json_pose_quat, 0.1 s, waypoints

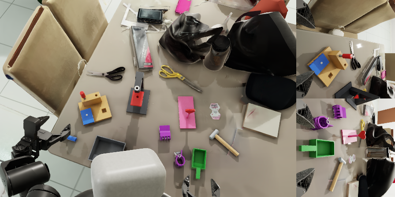R 195 -268 83, 89 -8 -45, -9 -100 -1, 88. L 379 338 143, 79 -21 -58, -27 -96 -3, 92. Camera 32 -48 1164, 42 2 -91, 7 -100 1
{"right": {"position": [0.195, -0.268, 0.083], "rotation": [0.020, 0.851, -0.042, 0.523], "gripper": 0.088}, "left": {"position": [0.379, 0.338, 0.143], "rotation": [0.052, 0.878, -0.128, 0.457], "gripper": 0.092}}

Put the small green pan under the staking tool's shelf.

{"right": {"position": [0.197, -0.269, 0.074], "rotation": [0.022, 0.851, -0.041, 0.523], "gripper": 0.053}}
